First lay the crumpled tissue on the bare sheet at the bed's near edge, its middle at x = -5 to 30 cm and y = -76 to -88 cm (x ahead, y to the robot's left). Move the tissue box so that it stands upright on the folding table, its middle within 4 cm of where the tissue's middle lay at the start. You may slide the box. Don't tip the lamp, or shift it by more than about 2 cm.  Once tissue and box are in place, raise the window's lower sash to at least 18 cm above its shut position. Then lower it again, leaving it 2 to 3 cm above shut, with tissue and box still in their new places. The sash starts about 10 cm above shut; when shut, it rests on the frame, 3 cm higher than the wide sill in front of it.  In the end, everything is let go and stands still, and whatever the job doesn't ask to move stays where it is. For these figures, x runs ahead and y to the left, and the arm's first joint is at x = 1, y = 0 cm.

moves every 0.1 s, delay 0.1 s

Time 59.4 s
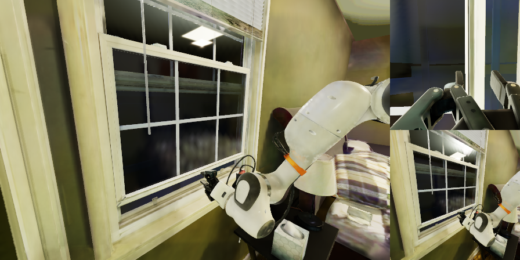C512 R511591418453501588500600499036e607499322

R502498499
R502498499
R501498499
R501498499
R501498499
R502498499
R495498511
R489497522
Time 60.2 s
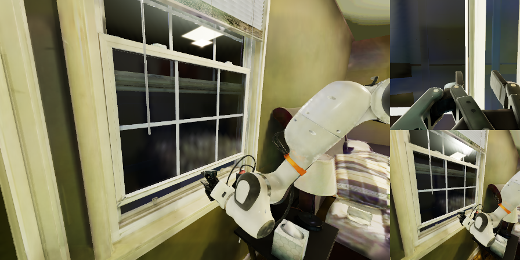C512 R511591419453500588500600500036e607500323

R484498531
R480503536
R480509534498500498494
R481512531498500498494
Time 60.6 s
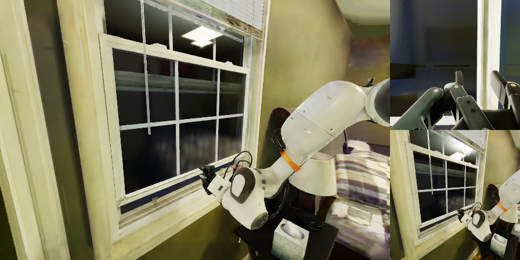C512 R508587425453498588498600501035e606501324

R486513522498500498500
R490513514498500497500
R493512509498500497470
R496510506498500497470
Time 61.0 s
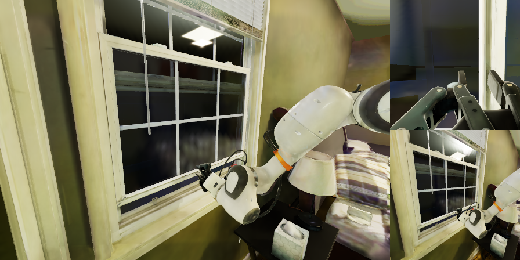C512 R505588431453498588497600501028e603504328

R497509506498500497474
R497506506499500497483
R497501506500500498493
R497499506
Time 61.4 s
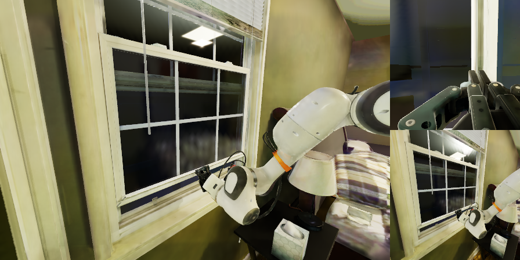C512 R505590431453500588499600500003e603505328

R497499506
R497499506
R497499506
R497499506
R497499506
R497499506
R495493507
R494486509
R492472511
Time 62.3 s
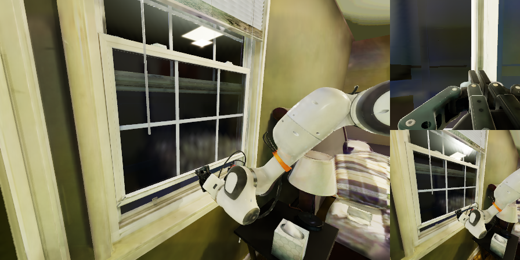C512 R505590431453500588500600500003e603505328

R490459513e505491490
R489445515e507489487
R487432517503501502497
R487432517506502504497
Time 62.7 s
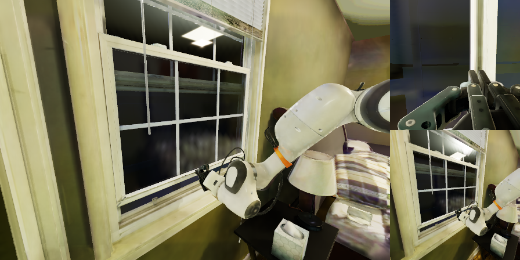C512 R505590431452507587504600494003e605503327

R487419517508502505497
R487422517509503506497
R487425517510503507497
R487430517510503507497
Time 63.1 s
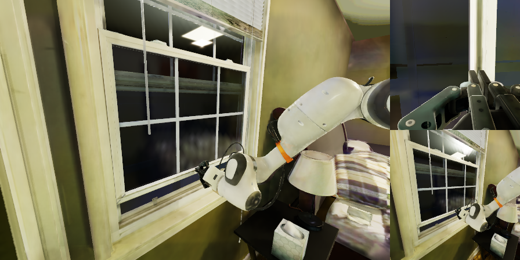C512 R505587431452511587507599491003e606501326

R487421517510503507497
R487424517510502507497
R487426517510502508497
R487430517511502508497
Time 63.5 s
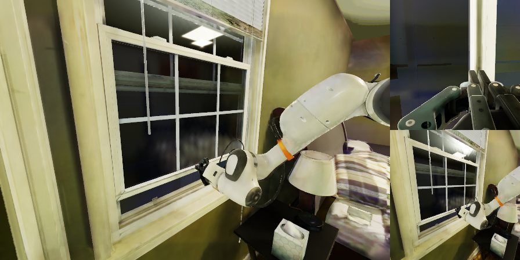C512 R505584431452512587507599491003e607500324

R487420517511503508497
R487422517510503508497
R487424517510503508497
R487427517511502508497
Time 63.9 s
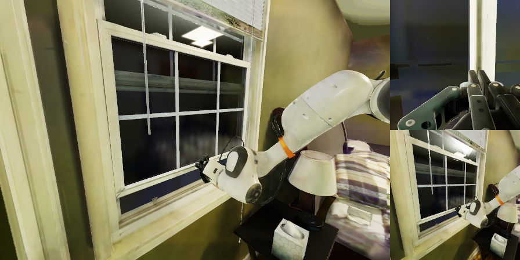C512 R505581431452512587507599491003e608499323

R487432517511502508497
R487421517510502508497
R487423517510502507497
R487424517511503507497
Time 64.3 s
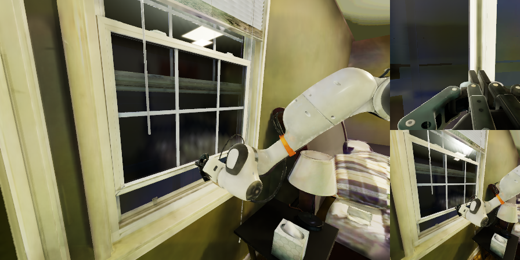C512 R505579431452512587507599490003e609499322

R487427517511503508497
R487431517511503508497
R487420517511503508497
R487422517510503508497
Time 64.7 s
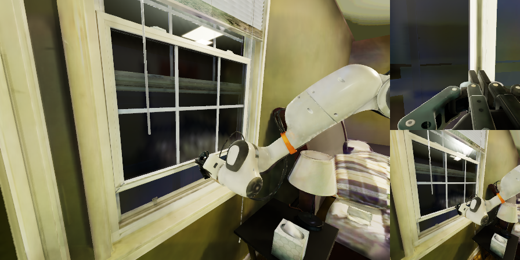C512 R505576431452512587507599491003e610498322

R487423517511502508497
R487426517511502508497
R487430517511502508497
R487420517511502508497
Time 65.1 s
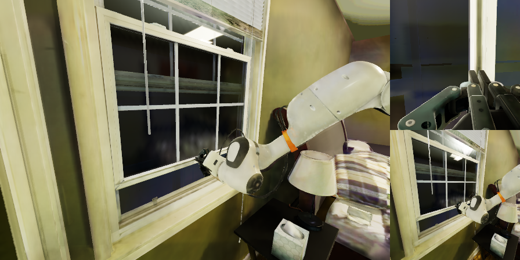C512 R505573431452512587507599491003e610497321

R487421517510502508497
R487423517511503508497
R487426517511503508497
R487430517511503508497
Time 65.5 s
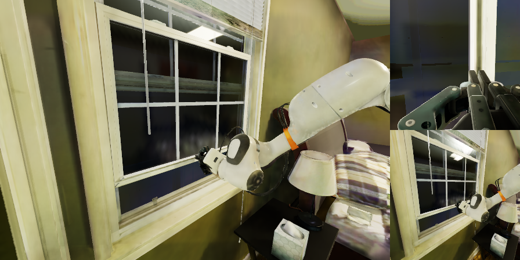C512 R505570431452512587507599490003e611496320

R487433517511503508497
R487434517510503508497
R489449515510503508497
R491464513510503508497
R492470512511503508497
R492485511510503508497
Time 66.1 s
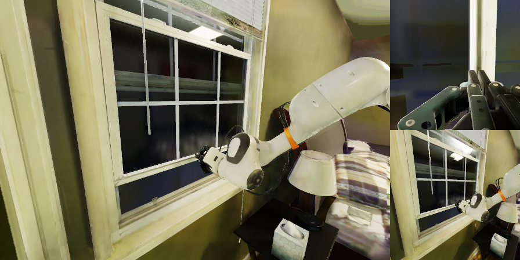C512 R505570431452511587507599491003e611496320

R493500510509502508497
R494514509508501507497
R495529508506501506497
R496544507503501504497
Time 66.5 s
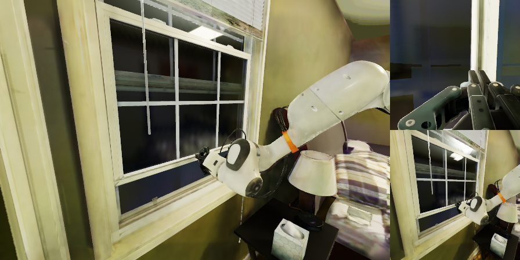C512 R505570431453503588503600498003e610497320

R496545506
R496560506
R496573506
R496571506497500499497e471527521
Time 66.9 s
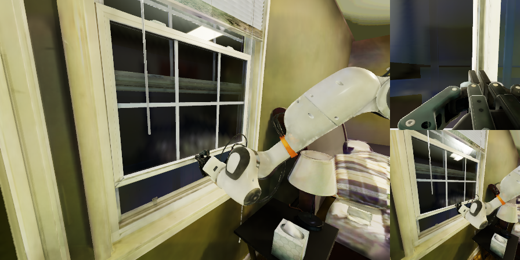C512 R505572431453497588499600503003e608499321

R496579506496500499497e467531522
R496585506495500498497
R496574506495500498497
R496565506495500498497
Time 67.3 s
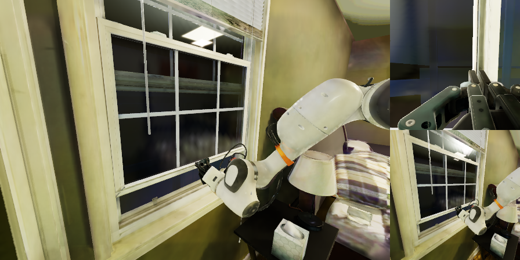C512 R505582431454495588498600504003e604502324

R496569506495500498497
R496575506495499498497
R496570506495499498497
R496578506495499498497e467537517
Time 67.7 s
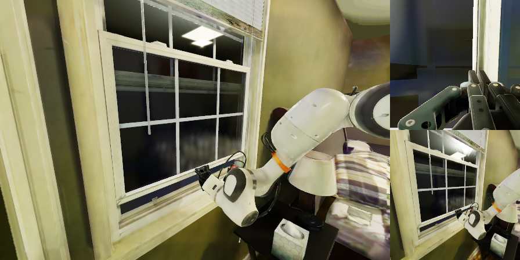C512 R505590431454495589498600504003e600506327

R496584506495500498497e464542517
R496574506495500498497
R496565506495500497497
R496562506494500497497
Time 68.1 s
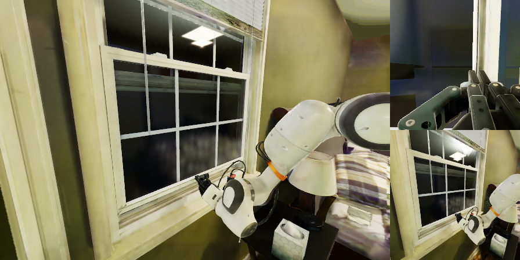C512 R505600431454495588498600505003e595511329

R496560505495500498497
R496558505495500498497e474532507
R496558505495499498497e472533506
R496553505495500498497
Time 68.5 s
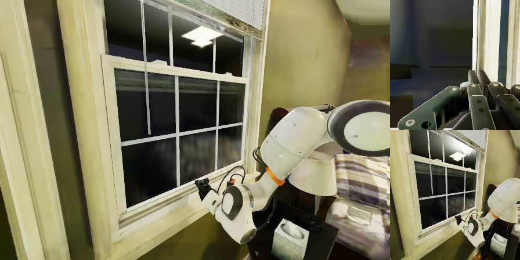C512 R505606431453496588498600504003e592514330

R496548505495500498497
R496543505495500498497
R496539505495500498497
R497520504495500498497
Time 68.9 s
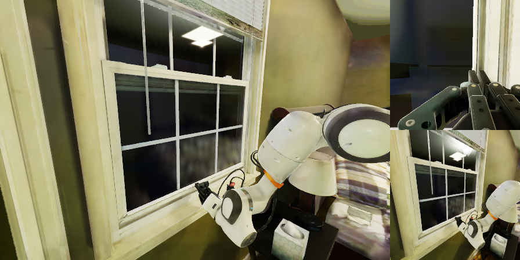C512 R505609431453496588498600504003e590516329

R498502504495500498497
R498502504495500498497
R498502504496501498497
R498502504497501499497
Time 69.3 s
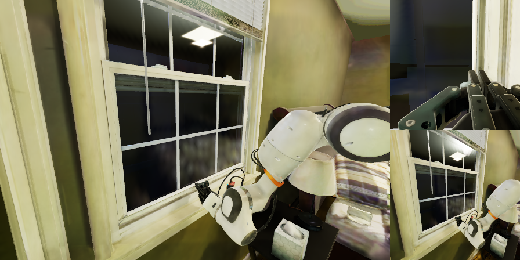C512 R505609431453498588499600502003e590515329

R498502504
R498502504
R498502504
R498502504
R498502504
R498502504
R498502504
R498502504
R498502504
R498502504
R498511503
R499521503
R499531503
R499540503
R499541503e478526502
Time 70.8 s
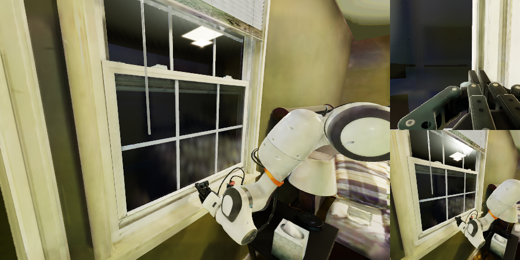C512 R505609431453498588499600502003e590515329

R499541503e479525502
R499540503496501499497
R499539503496501498497
R499538503496501498497
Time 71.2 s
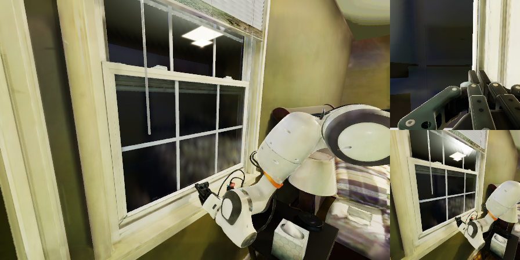C512 R505610431453496588499600503003e589516328

R498520503496501498497
R498502503496501498497
R498502503496501498497
R498503503496501498497
